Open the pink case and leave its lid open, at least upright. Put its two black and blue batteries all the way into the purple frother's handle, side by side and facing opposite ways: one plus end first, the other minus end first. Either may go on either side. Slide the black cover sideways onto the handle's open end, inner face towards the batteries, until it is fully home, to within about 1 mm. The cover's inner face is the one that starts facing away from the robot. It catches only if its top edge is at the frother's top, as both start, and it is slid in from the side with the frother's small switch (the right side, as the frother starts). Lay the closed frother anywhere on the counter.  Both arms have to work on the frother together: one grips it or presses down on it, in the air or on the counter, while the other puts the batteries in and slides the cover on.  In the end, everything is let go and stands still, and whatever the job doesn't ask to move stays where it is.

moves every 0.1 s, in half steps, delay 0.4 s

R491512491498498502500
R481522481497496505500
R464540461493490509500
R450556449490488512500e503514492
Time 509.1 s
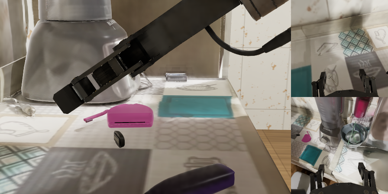C516 R550458490423557472467502594072e663465485 L485525334420556520525500597072e606516295

R438572434486486514500e501516492
R433590429486484514500
R433588417484484512500
R435588412483486509500
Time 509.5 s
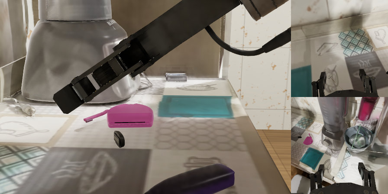C516 R542465483421550466462503592072e661469484 L485525334420556520525500597072e606516295

R438586406482490503500
R443586403481494497500
R451584398483496494500
R455586397484500490500
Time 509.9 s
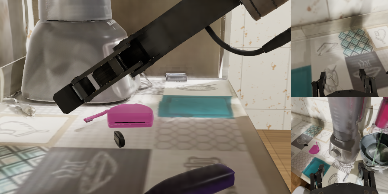C516 R528483469420539454453507588072e658473485 L485525334420556520525500597072e606516295

R467588396488502486500
R472590393491502481500
R476586388497504480500
R476580388503504479500
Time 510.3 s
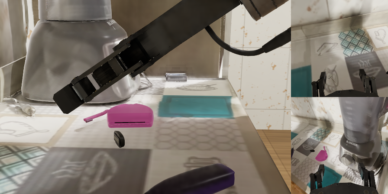C516 R517501450422536450454520586072e649477490 L485525334420556520525500597072e606516295

R470564379511500480500
R462552376520500483500
R457540371524498484500
R456536365524496482500
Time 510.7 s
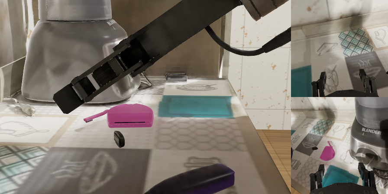C516 R512521429426548453462527588072e634486491 L485525334420556520525500597072e606516295

R454534365524496484500
R454538367524498484500
R463538382522498483500e403526373
R471532397518498485500e414504397
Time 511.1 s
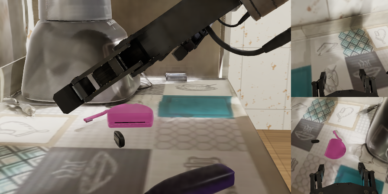C516 R505535406434567466467515593072e613504475 L485525334420556520525500597072e606516295

R474522433515498492500
R486514447509498493500
R493508479506500497500
R498502488e486494504
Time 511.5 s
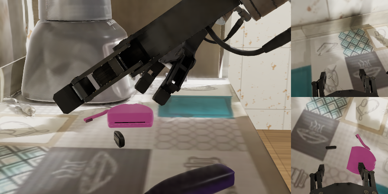C516 R497543384443579479468503595072e594514450 L485525334420556520525500597072e606516295

Re490494514
R497500505
hold
hold
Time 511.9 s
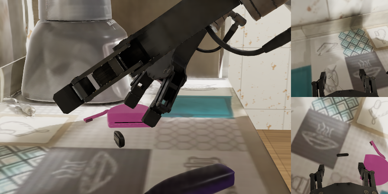C516 R495545377446582480467501594072e588514441 L485525334420556520525500597072e606516295

hold
R490512501500498500486
R480522503500496498486
R474528504502496500479
R472528500502498502486e457472537
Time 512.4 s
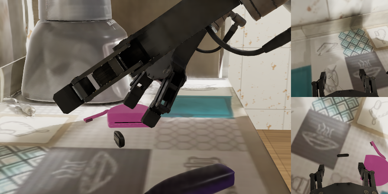C516 R495545377446582481467500594072e586513443 L485525334420556520525500597072e606516295

R479528497502498500487e457472535
R478522503502500502493
R490512497500500500460
R498506500500500500460
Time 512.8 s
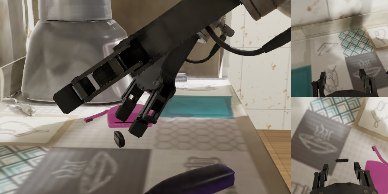C516 R491551376447582479465501594049e582511446 L485525334420556520525500597072e606516295

R500500498500500500470
R500500500500500500471
R500500498500500500471
hold
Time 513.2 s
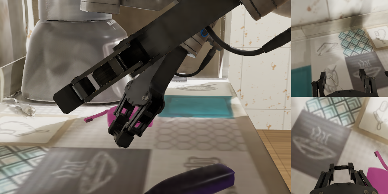C516 R488554376446582480465500594030e578508449 L485525334420556520525500597072e606516295

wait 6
R502484500503496495490
R502470500505492493490
R508456511508486489490e469478507
R521454521514482484490e453462527
R542468551521474481490
R565488571527468476490
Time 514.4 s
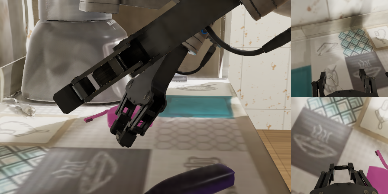C516 R489552376450584480462499592030e575506450 L485525334420556520525500597072e606516295

R569496587531468477490
R571494585531466477490
R573494584531466475490e438336560
R569494587531466475490e444320532
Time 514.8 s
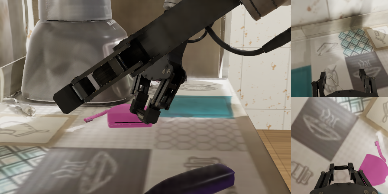C516 R502547383471594483445498583030e566493458 L485525334420556520525500597072e606516295

R558494580529470480490
R551494573526474482490
R535510543518478485490e472406462
R512524527515482490490e474442449
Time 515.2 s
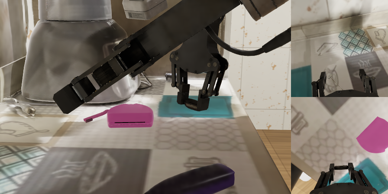C516 R520548397495600497425498566030e554467470 L485525334420556520525500597072e606516295

R500532512513488492490
R499532506509492493490
R504520501503494493517e490496473
R502508502502498498517e496492486
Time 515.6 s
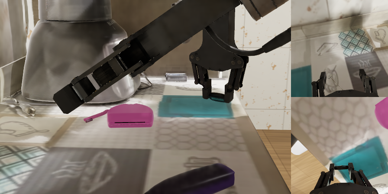C516 R529550407506599511415500553030e548446466 L485525334420556520525500597072e606516295

R496500501500500502514
hold
hold
hold
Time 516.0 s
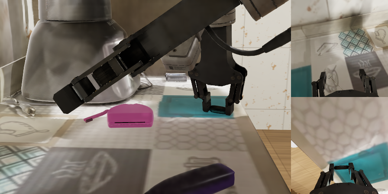C516 R528555408509598515413501549042e546445460 L485525334420556520525500597072e606516295

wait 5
R500484500
R500470500
R490452499500496500508e503450495
R481442497496492501508e505436491
R438462493489476506512
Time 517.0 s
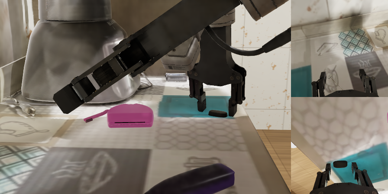C516 R529554408509599514413501550045e546442460 L485525334420556520525500597072e606516295

R406488489479462507508
R391502488473456506511
R379504491473448506508e494482475
R391502500479452507509
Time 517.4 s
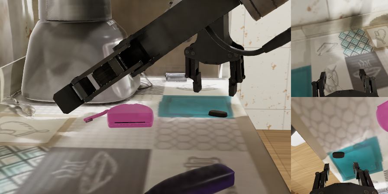C516 R523545407506599511409501542055e546435459 L485525334420556520525500597072e606516295

R413502500485468506506
R443504496488478504506
R461506498492486501500e494534501
R484506498496492501500e497530507
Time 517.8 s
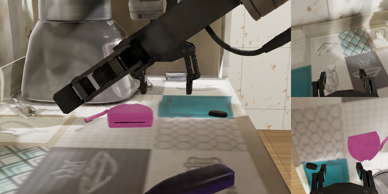C516 R502545404501600492400502510067e546434457 L485525334420556520525500597072e606516295

R497504494
R502502498
hold
hold
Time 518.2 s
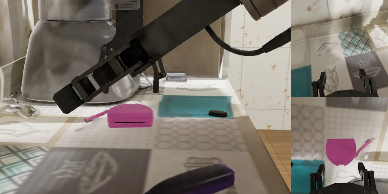C516 R493545403500599486400500497072e545437456 L485525334420556520525500597072e606516295

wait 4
R500512500494502499500
R502522500488502498500
R502528502486502498500
R502528502488502500500
R502526502494502499500
R500524500e501528506
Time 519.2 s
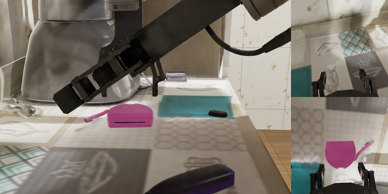C516 R493547403501598481400500497072e545440458 L485525334420556520525500597072e606516295

R500514498500500500483e501520504
R504506497498502498483
R500500502500502500488
R500500502500500500488
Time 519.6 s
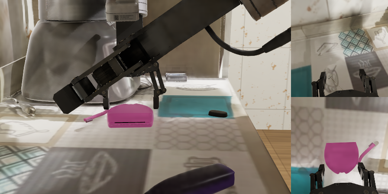C516 R493553403501597476400500497072e546444460 L485525334420556520525500597072e606516295

R500500500500500500489
hold
hold
R500498502510500501490
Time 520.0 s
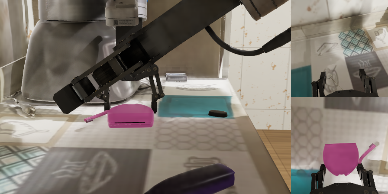C516 R493553403501597476400500498066e545445459 L485525334420556520525500597072e606516295

R500494502518500499490
R502488498528498500490
R500484498536498501490
R497480492541498502492
R497480492541498502492
R497480490541498502493e490508421
R495482493539498502490e496518420
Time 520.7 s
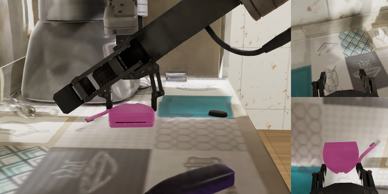C516 R494552404501600495400501499063e543443451 L485525334420556520525500597072e606516295

R501492482526500500500
R501494490522498501500
R497496496512498500500
Re500508498
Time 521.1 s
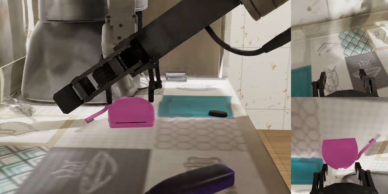C516 R493548403500597525400501499056e541442436 L485525334420556520525500597072e606516295

Re499508508
R504502497
hold
hold
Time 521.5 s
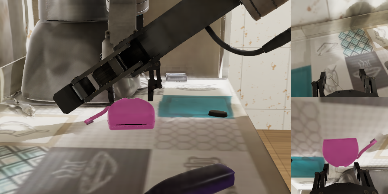C516 R493547402499594535400500497053e541443427 L485525334420556520525500597072e606516295

hold
hold
hold
hold
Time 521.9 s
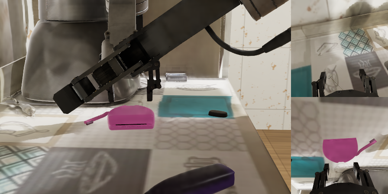C516 R493547402500594534400501498052e541444428 L485525334420556520525500597072e606516295

hold
R502500498494500499504
R502500498486500500500
R500498498476500499508
R500496498467500499506
R500494498460500500509
R501494496454500501507
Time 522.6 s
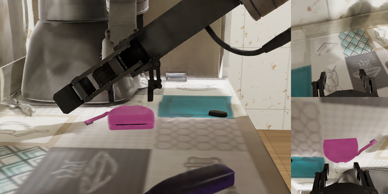C516 R493547402500595530400501498055e541444433 L485525334420556520525500597072e606516295

R502496498457502498509e522526598
R504498499463502497506e524530579
R505500495473500498505
R504500497482500501500
